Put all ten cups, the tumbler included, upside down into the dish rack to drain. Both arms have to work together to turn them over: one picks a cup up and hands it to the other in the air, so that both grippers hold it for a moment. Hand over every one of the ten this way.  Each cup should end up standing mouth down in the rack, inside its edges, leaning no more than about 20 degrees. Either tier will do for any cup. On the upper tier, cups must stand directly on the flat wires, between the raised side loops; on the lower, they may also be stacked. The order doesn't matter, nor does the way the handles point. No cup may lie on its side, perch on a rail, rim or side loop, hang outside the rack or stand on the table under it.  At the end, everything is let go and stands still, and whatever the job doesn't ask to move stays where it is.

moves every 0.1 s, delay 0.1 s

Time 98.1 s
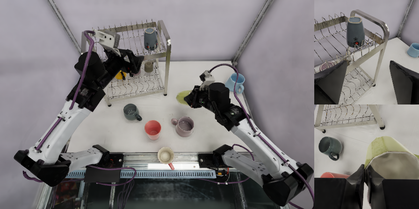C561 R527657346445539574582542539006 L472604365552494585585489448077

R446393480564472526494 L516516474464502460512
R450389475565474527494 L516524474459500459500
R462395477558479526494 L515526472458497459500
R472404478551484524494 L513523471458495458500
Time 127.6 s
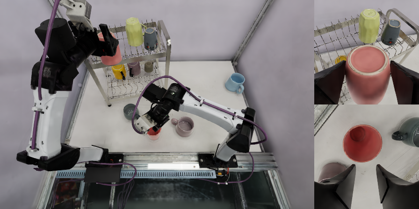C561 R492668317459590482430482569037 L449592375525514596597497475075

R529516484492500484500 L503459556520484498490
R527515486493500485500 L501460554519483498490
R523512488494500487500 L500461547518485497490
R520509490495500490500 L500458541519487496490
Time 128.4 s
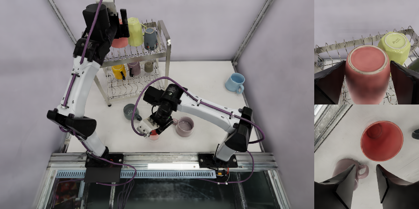C561 R498671313471593476429496570037 L450596403500512599600504500075

R503502500 L502450493517501495490
L503453493517502495490
L504455494516502495490
R499499502 L504455494516502495490
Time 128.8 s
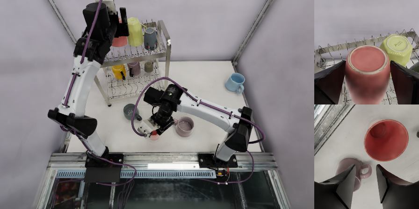C561 R500672312473593475429498570037 L449595404498510599600504501075

R499499502 L504457494515502496490
R498499501 L502461494514502496490
R498498501 L501470495511501497490
R498498501 L500480496507501498490
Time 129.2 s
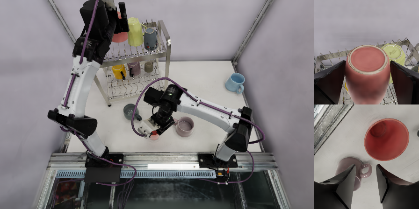C561 R500672312474593476429498570037 L450588403499502600600502501075

R498498501 L499486496505501498490
R498498501 L499491496503501499490
R498498501 L499494496
R499499501 L499499498
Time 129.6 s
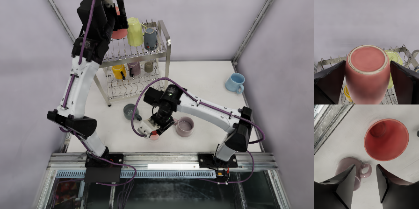C561 R500672312473593476429498570037 L450584403499496600600500501075

L500504501
L501508503
L502511505497500501490
L502511505497500501490
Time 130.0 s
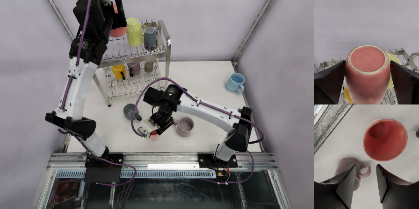C561 R499672313473593476429497570037 L450581401499494600600499501075

L502511505497500501490
L502511505497500501490
L502510504497500501490
L501508504
L501507503
L501507503
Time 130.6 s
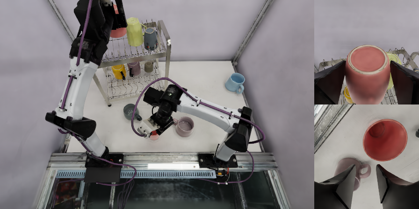C561 R499672313473593476429497570037 L450582402499495600600499501075

L501507503
R497502497 L501510503
R495506494 L501514503
R490516489 L501523503
R486524486 L500522500500500499490
R485533488 L498515494504501498490
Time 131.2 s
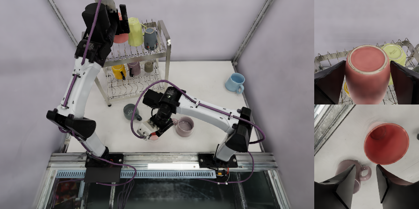C561 R498675311473593475428498570037 L451594405499504600600503500075

R485536493 L496500489509500496490
R487529499 L495481487513500495490
R488520502501501502500 L495475487514500494490
R488512503501501503500 L496481491512500495490
